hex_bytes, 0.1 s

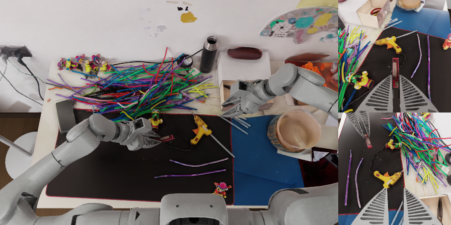R 210 1073 470, -47 88 7, 11 -2 99, 35. L -64 1137 366, 56 82 14, 28 -2 -96, 14. Camera 1256, -1 92 39, 100 1 0

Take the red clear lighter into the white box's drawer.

8FB7058628568157B3B0B8BF7FF8597A17F9882FFF
